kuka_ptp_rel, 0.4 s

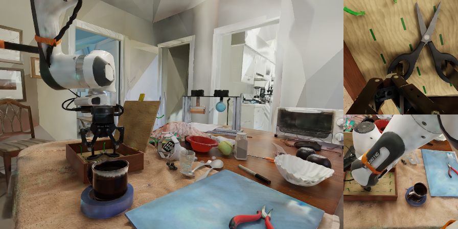R joints -6 16 29 -144 -26 154 158, 404 197 33, -1 -4 -100, 93 -37 1, 61. Camera 166 -401 233, 68 73 -9, 74 -68 3

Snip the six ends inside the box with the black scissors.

PTP_REL {A1 6.31, A2 0.93, A3 -5.08, A4 1.48, A5 1.80, A6 0.20, A7 -0.36}
